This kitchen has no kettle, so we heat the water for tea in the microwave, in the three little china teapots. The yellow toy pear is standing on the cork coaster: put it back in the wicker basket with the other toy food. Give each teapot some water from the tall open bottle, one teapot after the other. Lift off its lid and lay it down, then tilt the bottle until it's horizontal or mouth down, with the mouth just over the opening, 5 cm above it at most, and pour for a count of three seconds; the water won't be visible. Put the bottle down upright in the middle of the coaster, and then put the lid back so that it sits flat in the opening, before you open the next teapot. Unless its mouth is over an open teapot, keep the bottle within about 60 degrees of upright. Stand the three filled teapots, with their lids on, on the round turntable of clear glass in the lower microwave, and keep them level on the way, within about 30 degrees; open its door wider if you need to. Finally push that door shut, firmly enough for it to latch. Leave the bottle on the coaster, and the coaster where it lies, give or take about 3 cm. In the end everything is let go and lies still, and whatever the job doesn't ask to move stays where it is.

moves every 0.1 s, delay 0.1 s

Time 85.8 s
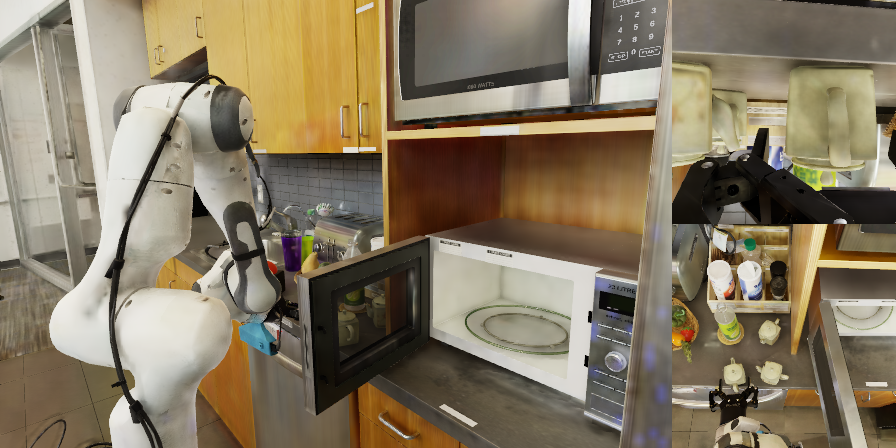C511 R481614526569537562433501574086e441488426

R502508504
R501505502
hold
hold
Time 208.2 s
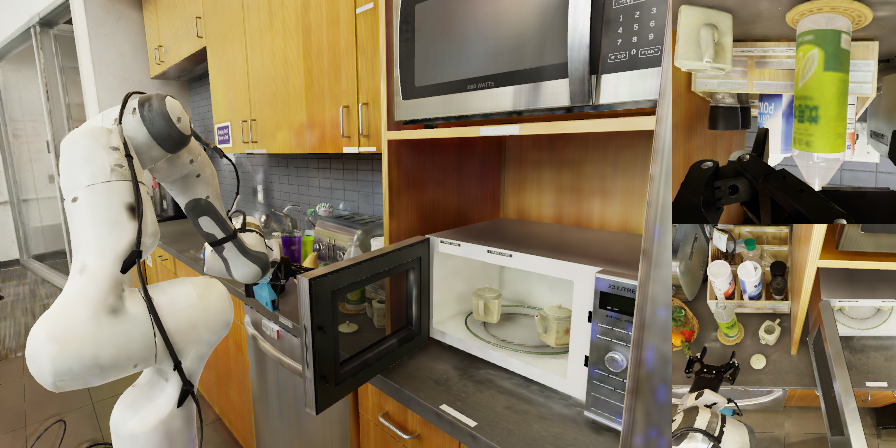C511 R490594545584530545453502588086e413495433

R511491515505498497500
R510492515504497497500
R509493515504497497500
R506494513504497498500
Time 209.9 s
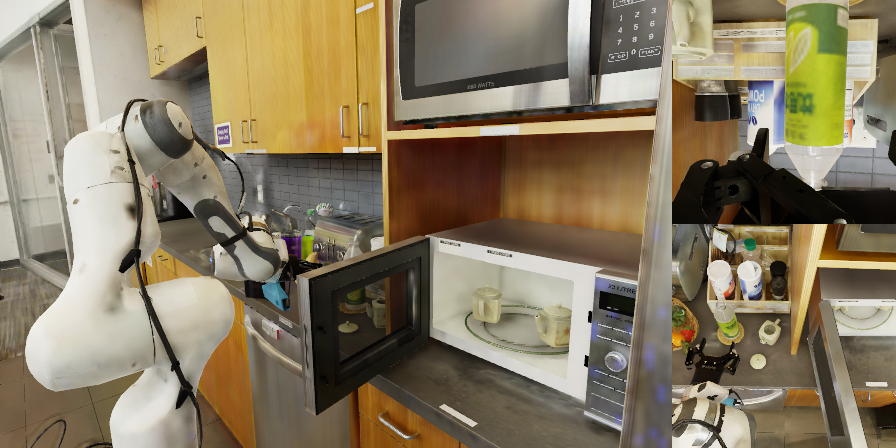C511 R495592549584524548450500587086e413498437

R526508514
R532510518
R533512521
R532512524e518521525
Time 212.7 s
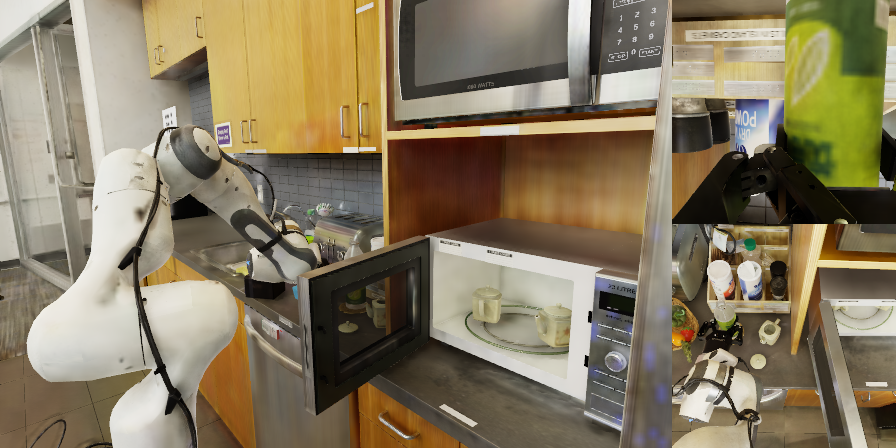C511 R514597561584524549450500587061e421509449

R497470482494515509490
R497483475493520512490e512477480
R495496472492521514490
R494504471492521515490
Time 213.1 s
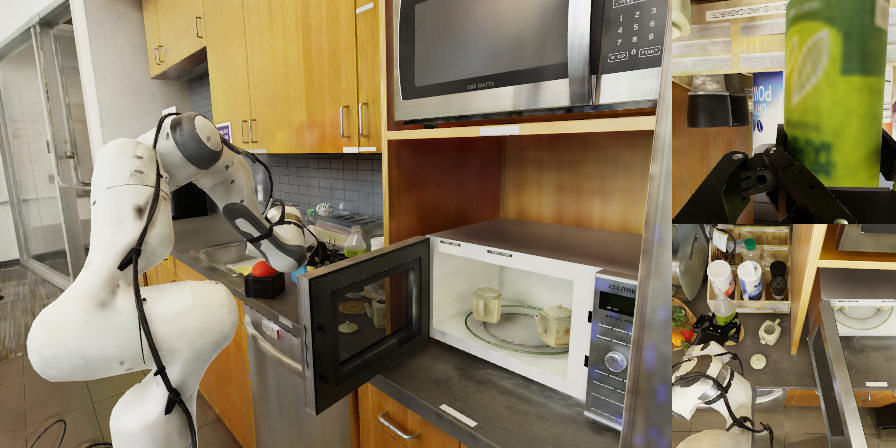C511 R514588558587532536463497593061e423503445

R495508472492521516490
R496508473494521516490
R496507476495521516490
R497508478496521516490
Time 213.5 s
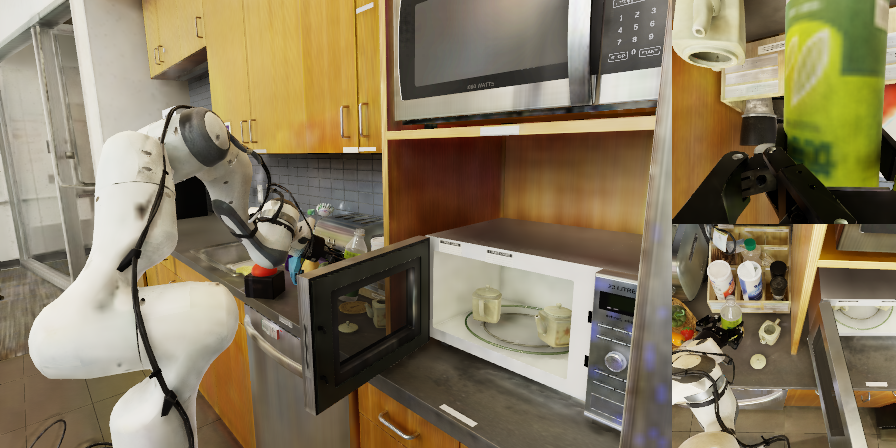C511 R513590550587547515484498599061e427500443

R497509479496521517490
R497510480497520517490
R498511481498520518490
R498513482499520518490
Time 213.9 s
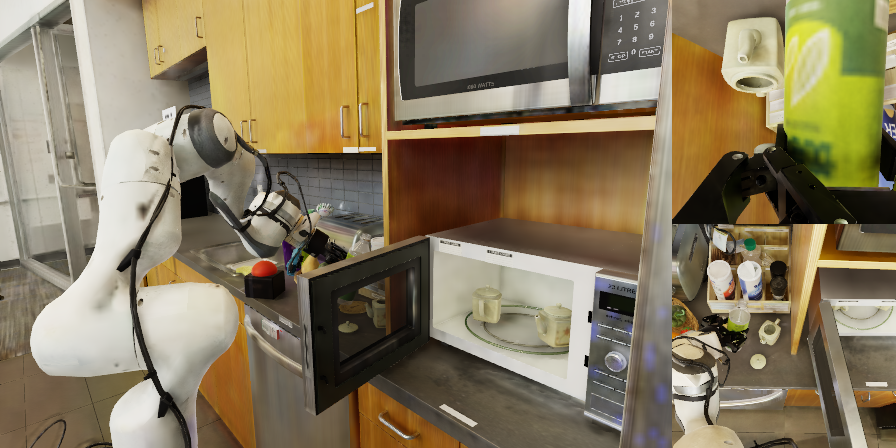C511 R513592544579561497506498600061e430500443

R498514482500519518490
R497512488500514514490
R497513491500512512490
R496513492500510511490
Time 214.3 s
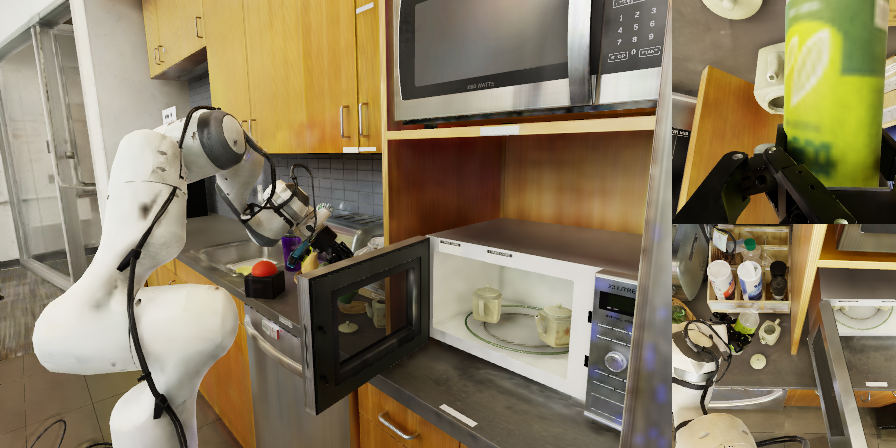C511 R514594538568572485524498597061e434500443

R495514493500510511490
R496513494500509510490
R497513494500508510490
R497513495500508509490
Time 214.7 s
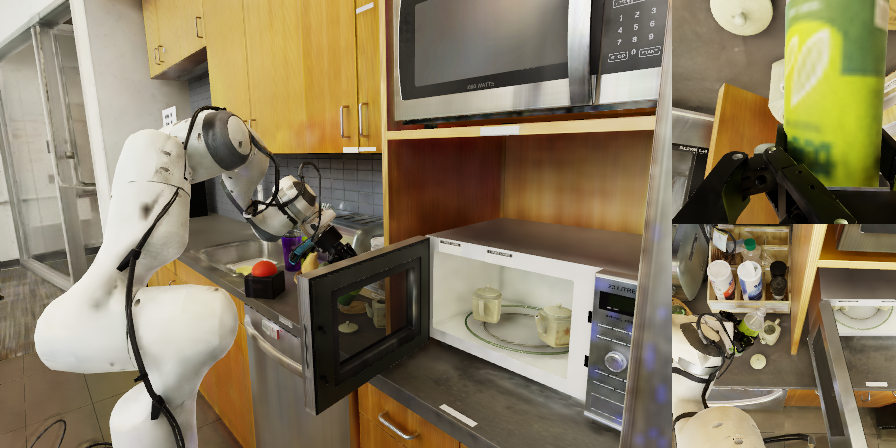C511 R515595536560578481533498594061e436500443

R497514495501507509490
R496512498500505508490
R495510500499503506490
R494508501499502504490
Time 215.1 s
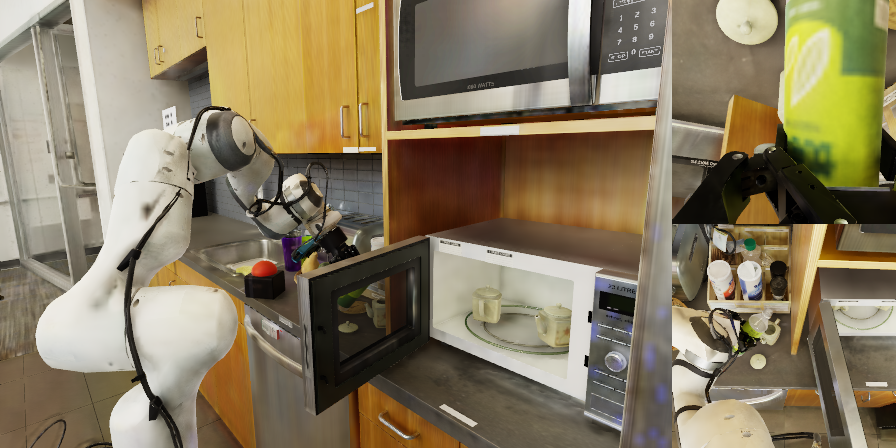C511 R516597534554581479539498592061e438500443

R494508502498501503490
R493508502498501503490
R494508502498501503490
R496507502498500503490
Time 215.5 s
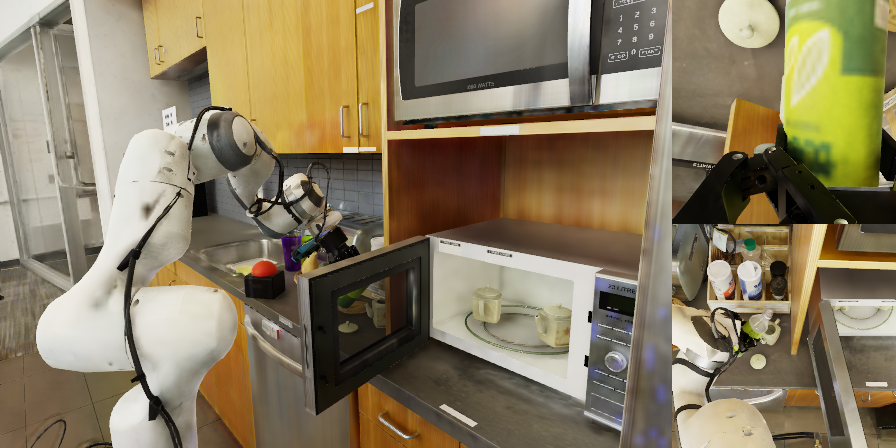C511 R515598534553582479540498592061e438501443

R498505503
R500504502
R502502502
R502500500
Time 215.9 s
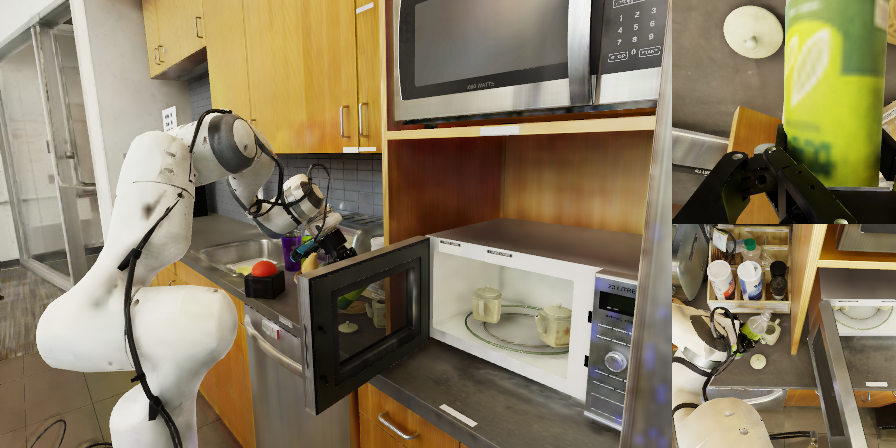C511 R514599534551583478540501592061e438502444

R502498500
R502498499
R502498499
R501499498
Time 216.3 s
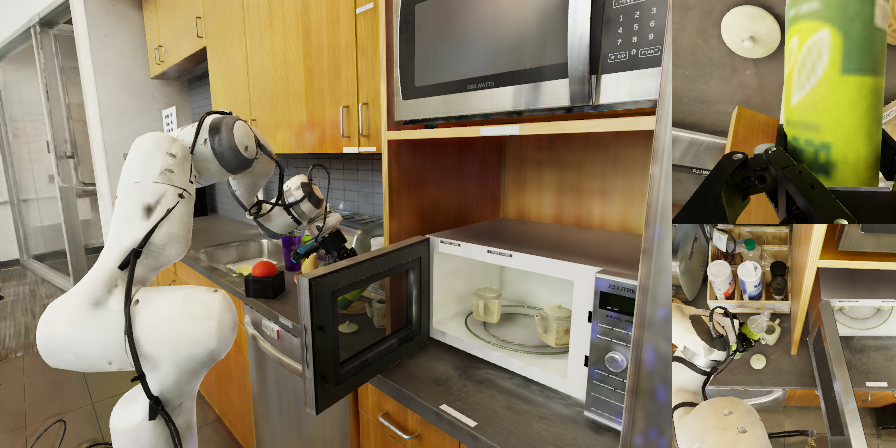C511 R514599535551583477540501592061e438502445

hold
hold
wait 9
R494504501503500505490
R490507503505500510490
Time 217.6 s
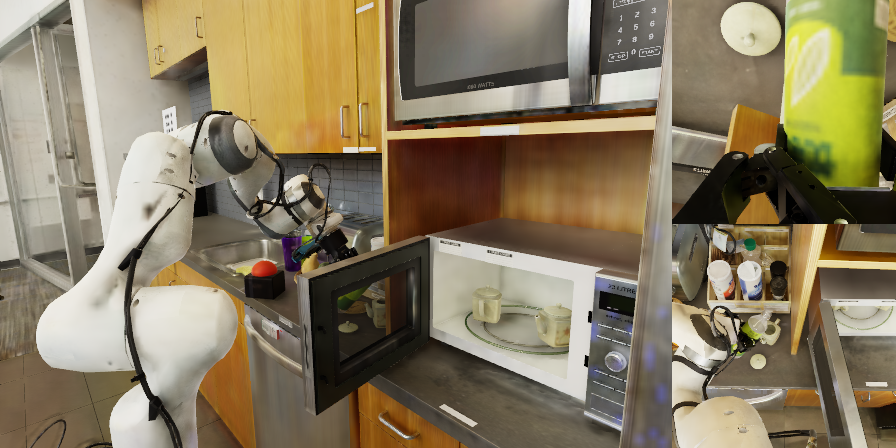C511 R514599534551583477540501592061e439502445

R487511506508500516490
R486512507510500521490
R486512507512500524490
R487510507513500524490
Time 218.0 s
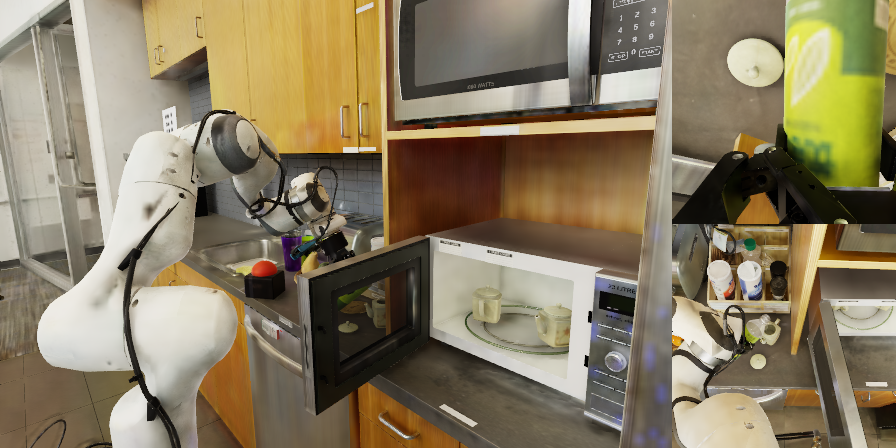C511 R510603536537591482541502591061e441502444

R487506507513499524490
R486502506513499524490
R487497506512499524490
R488494505512500524490
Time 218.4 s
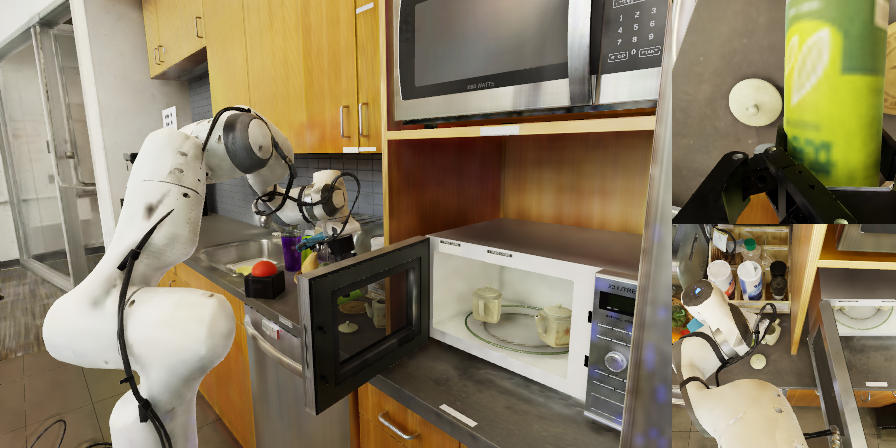C511 R506606538513599492540502592061e447500441

R490491505512500524490
R491488503512500525490
R492486502511500525490
R494483502511500525490
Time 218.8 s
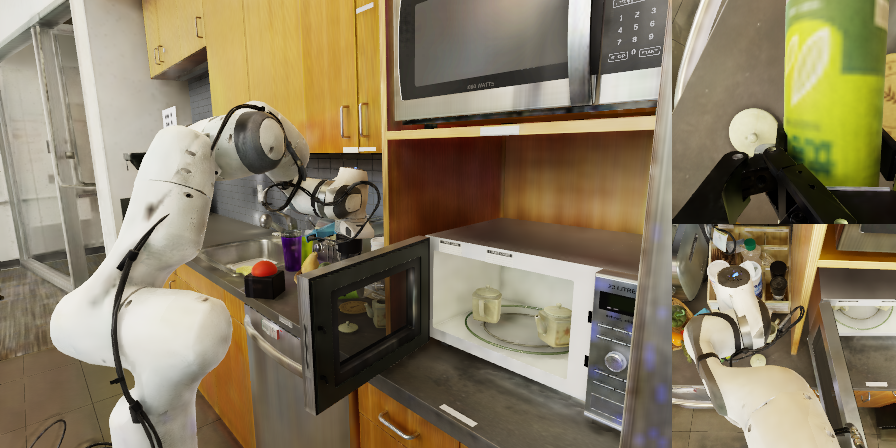C511 R503605539489599505540500592061e453500438

R496483503509500522490
R498485503508500519490
R499489504505501512490
R500494504503501507490
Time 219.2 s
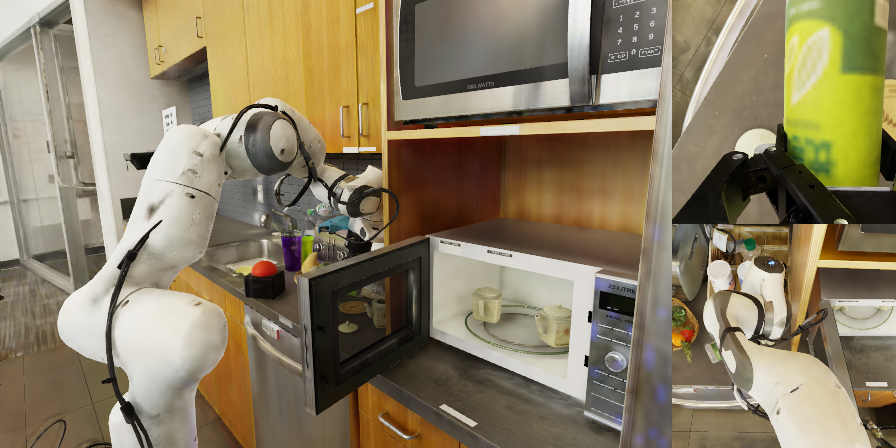C511 R502601538468594514540500592061e459499436

R499498505501501504490
R499499504
R500499503
R502499502
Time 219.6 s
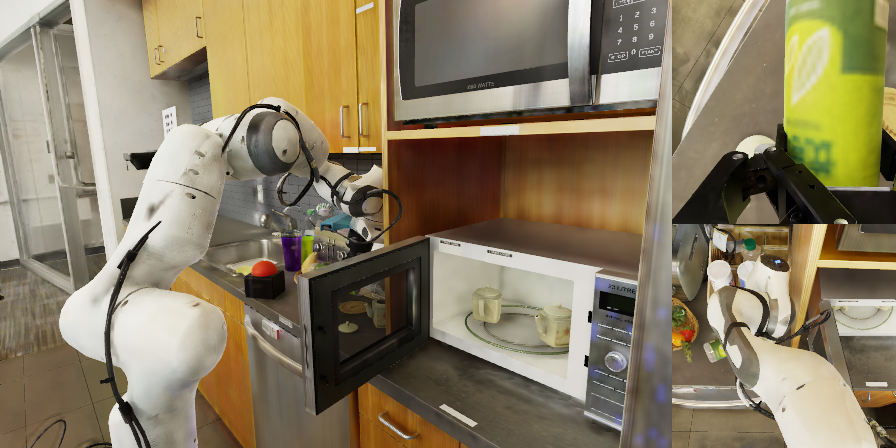C511 R501600539465593516539499592061e460500435

R503500502
R503501502
R502502503
R501502503
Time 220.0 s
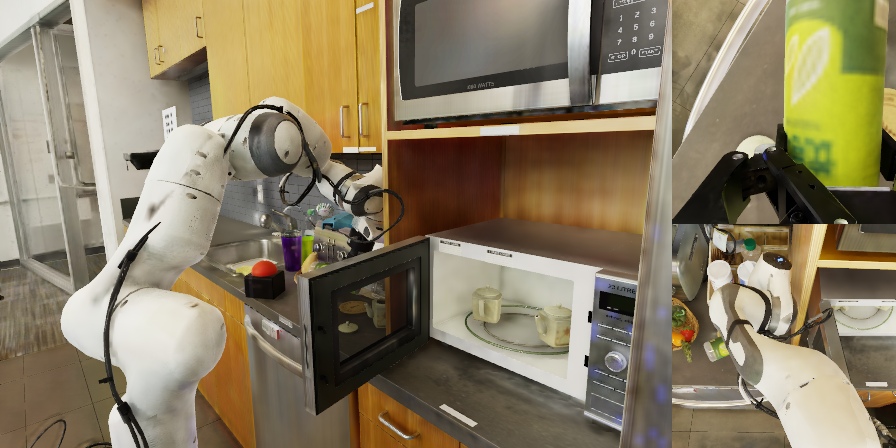C511 R502599539464592516540500592061e461500435

R500502502
hold
hold
hold
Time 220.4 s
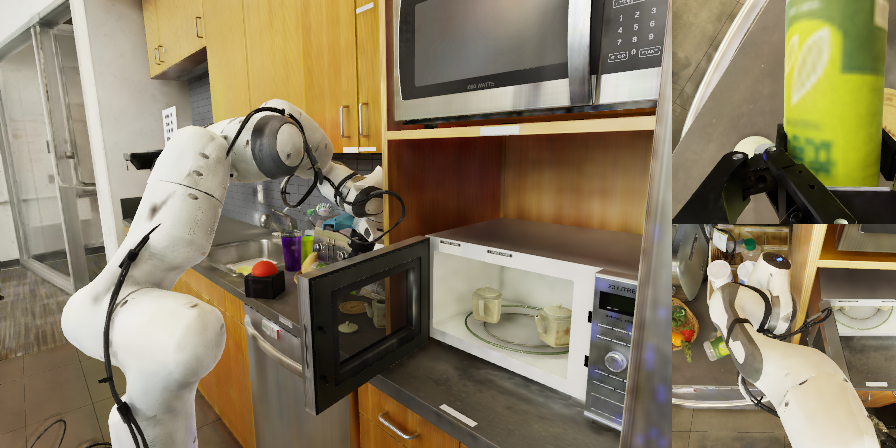C511 R502600540464592516540500592061e461501436

hold
hold
hold
hold
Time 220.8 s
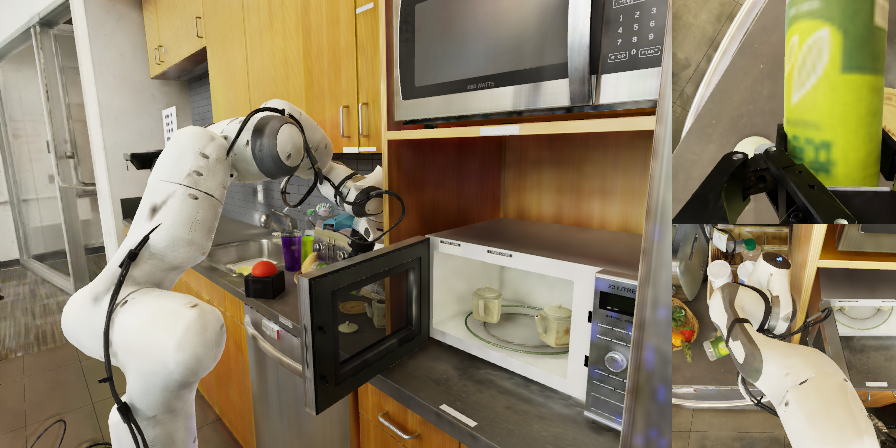C511 R502600540464592516540500591061e461501436

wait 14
R500503499497499494490
R501506498495499488490
R503510498492500481490
R504512499491500476490
R505512498490500474490
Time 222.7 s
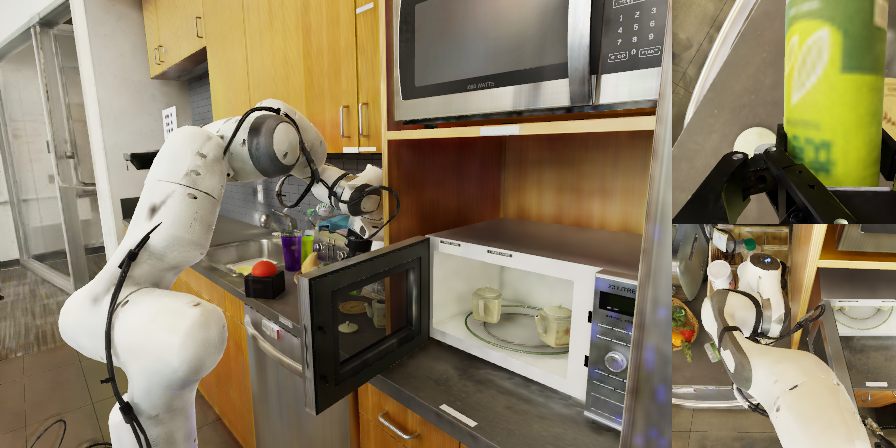C511 R502601539473596510540502592061e458500437

R507512497490500473490
R511509496490500473490
R513507495491500473490
R516502495491500473490
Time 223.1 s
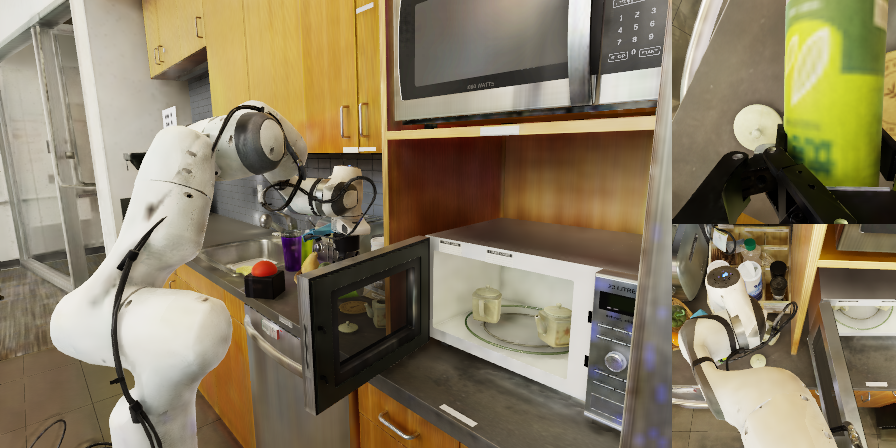C511 R504605538499600497540503592061e451500439

R517499495491499473490
R518494496491499473490
R519491496491499473490
R519488497490498474490
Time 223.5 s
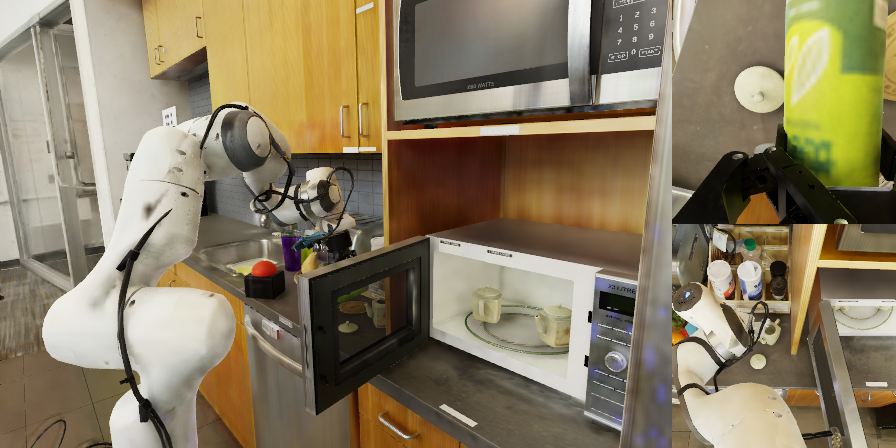C511 R508603536526596487541501591061e445499441

R518485497489497474490
R507477502490492476490
R497469509492486477490
R490467516493482479490
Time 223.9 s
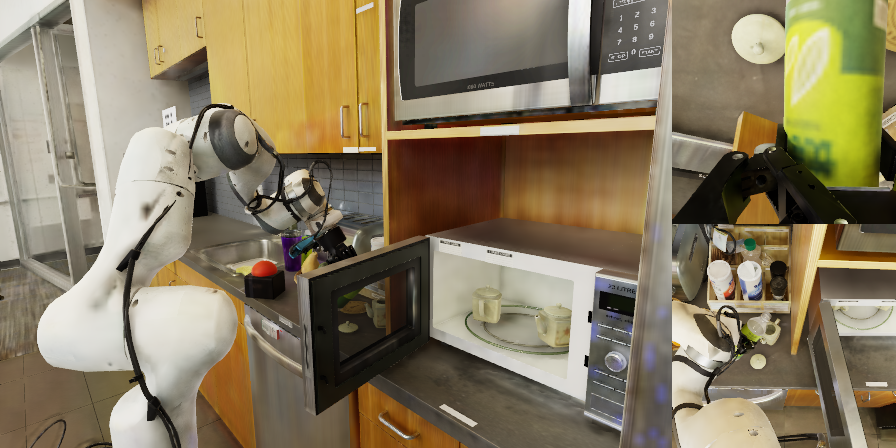C511 R512597534550585480538500593061e439499442

R486467518494479481490
R488473517495478482490
R492477517496477483490
R497484519497476483490
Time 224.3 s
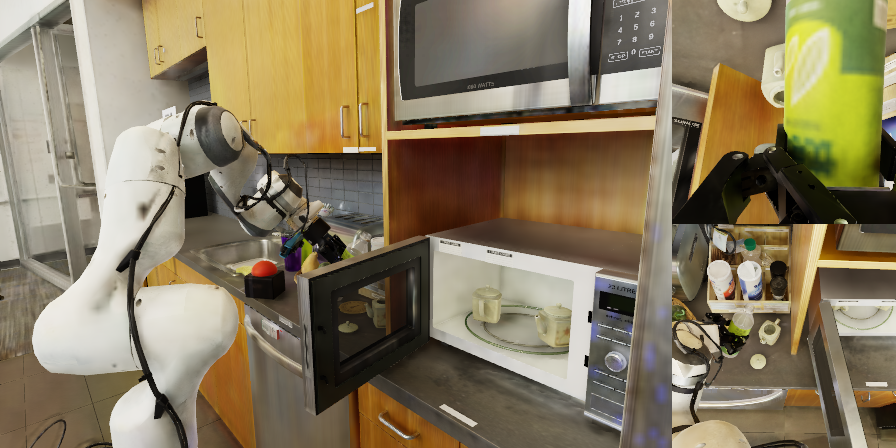C511 R509587540569571486520500598061e432498441

R499489522498475484490
R500494523499475484490
R500496524500475484490
R501498525501475484490
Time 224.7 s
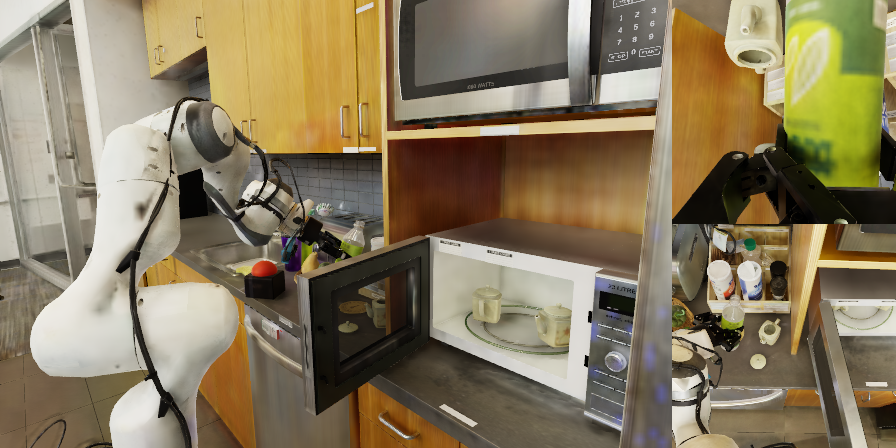C511 R510582546583556502498499600061e429496439

R501500526501475484490
R501502527502475484490
R502505528503476484490
R503512529503476485490
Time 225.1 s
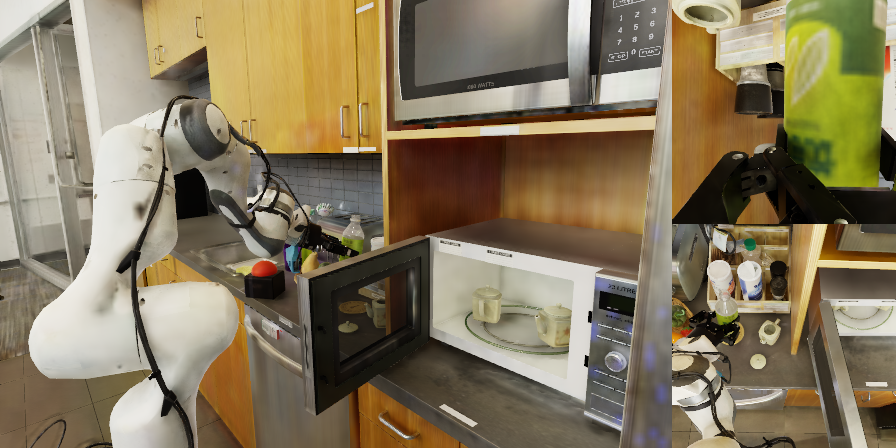C511 R512579553589540523476498597061e428496439

R503519530503477485490
R501528524501483490490
R498533518500489494490
R495532514498493497490
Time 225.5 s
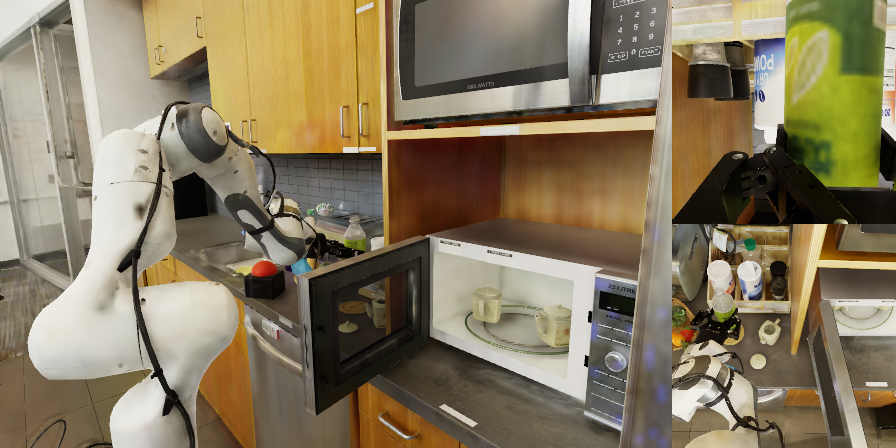C511 R515582558588526540459498591061e426499441

R493526513498494498490
R494522513498494498490
R495519512498495499490
R496518511497495499490e501511510
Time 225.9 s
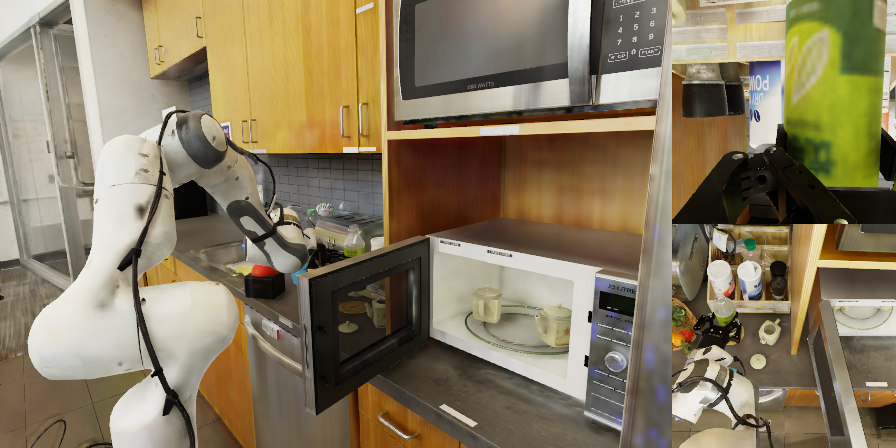C511 R515587559587524542457498590061e425502445

R496519511497496499490
R496519510497496500490
R496521510497496500490
R497518510497496500490
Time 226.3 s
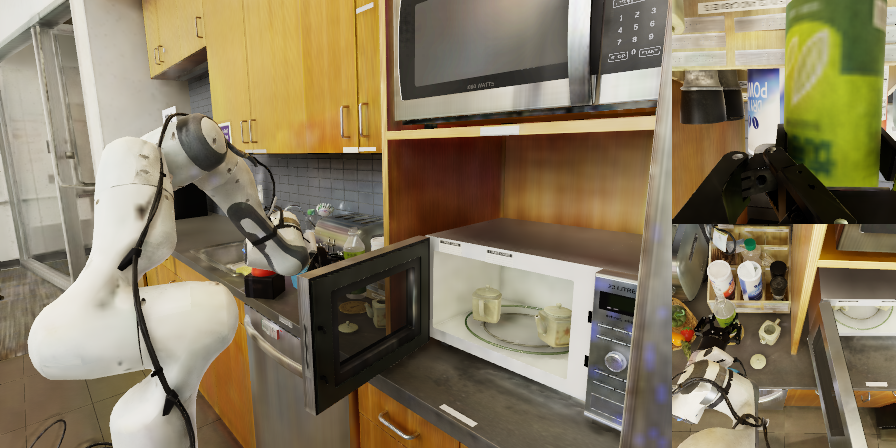C511 R514590559587524543456498590061e425503446

R497516510497496500490
R498514510497497500490
R498512510498497500490
R498512510498497500490
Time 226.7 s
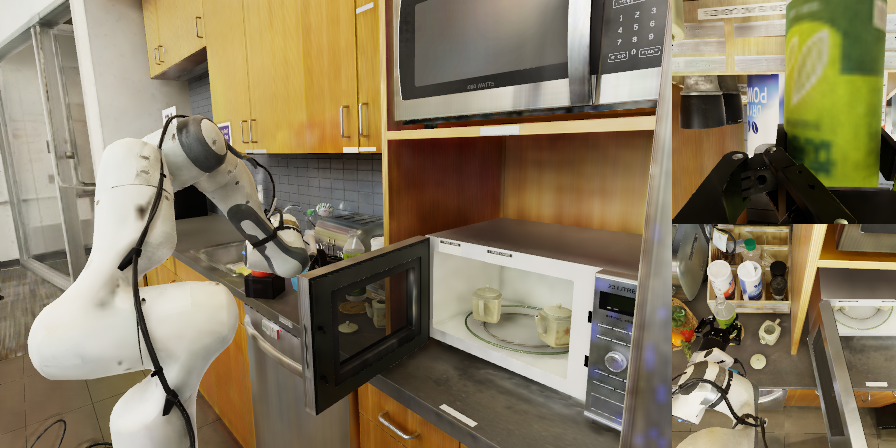C511 R514591560587523543456498590061e424504446

R498511509498497500490
R499509506498498500490
R500505504
R500501502
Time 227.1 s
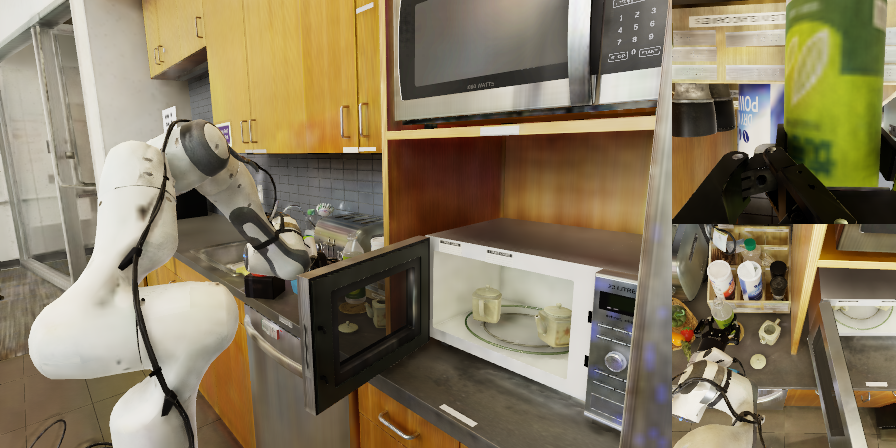C511 R514594562586524545454500589061e425506448

hold
R499498499
R499498498
R499499498
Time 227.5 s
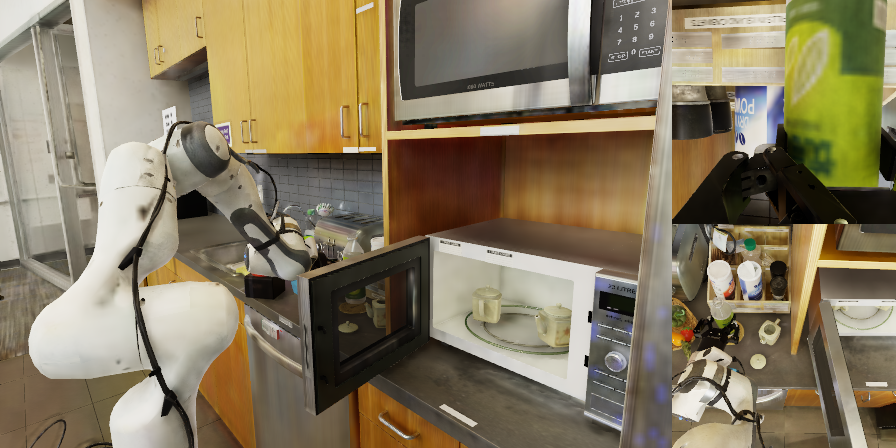C511 R514594562586524545454500589061e425507448

R499499498
R499499498
R499499498
R499499498
R499499498
R499499498
R499499498
R499499498
R499499498
R499499498
R499499498
R499499498
R499499498
R499500498
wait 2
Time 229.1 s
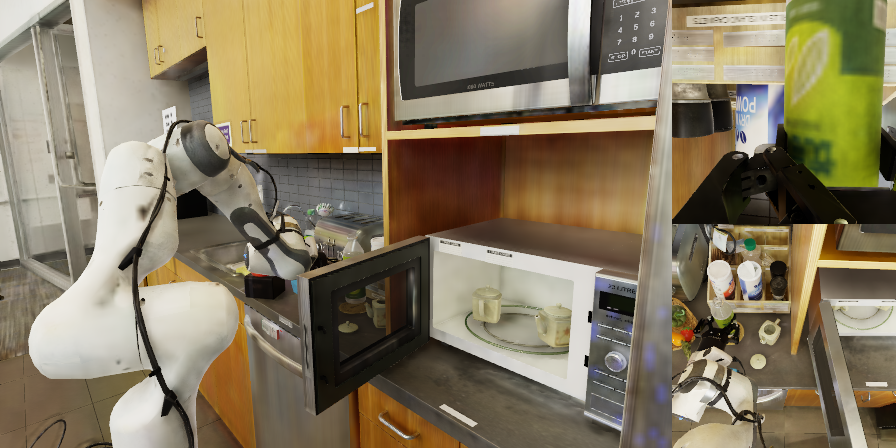C511 R514594562586524545454500589061e425506448

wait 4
R501503500
R501507500
R501511500
R501514501
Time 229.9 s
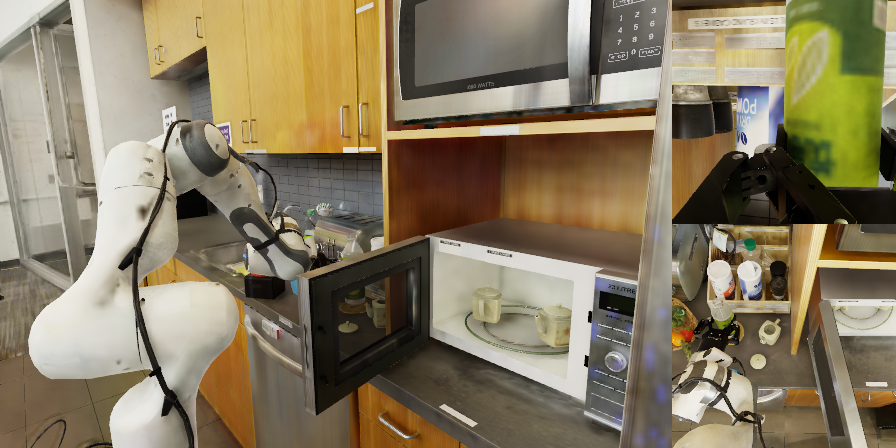C511 R513595561586525545454501589061e425506448

R501512502
R502509503
R503507504502500500525
R504506504502500500525
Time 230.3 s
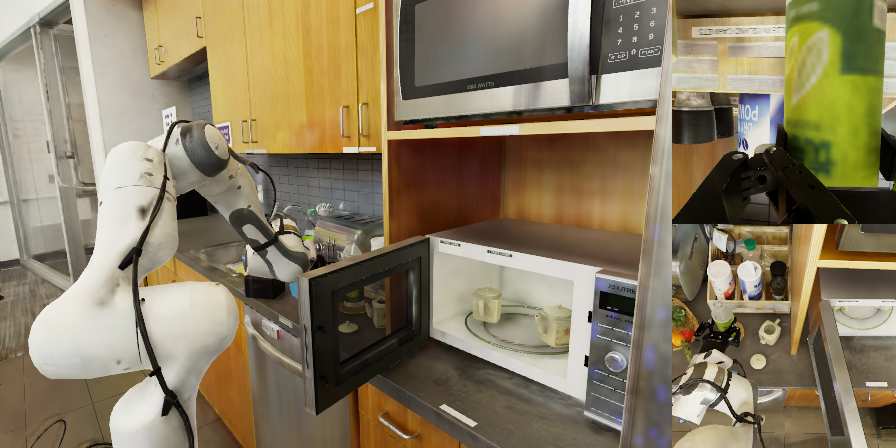C511 R513596561586525545453501588061e425506448

R504506504502500500525
R504506504502500500519
R504506504502500499510
R504505504
